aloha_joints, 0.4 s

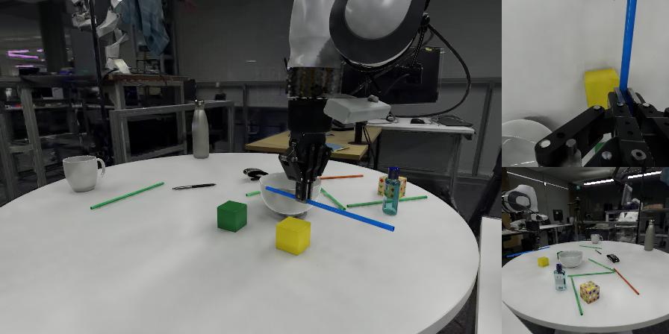R joints 9 -1 7 -149 4 151 22, 429 125 117, 2 2 -100, 15 99 2, 8. Camera 189 597 303, 58 -77 -25, -80 -60 0
[0.153, -0.022, 0.130, -2.608, 0.065, 2.627, 0.392, 0.09]

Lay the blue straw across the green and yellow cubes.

[0.125, 0.327, 0.093, -2.140, -0.018, 2.480, 0.247, 0.08]
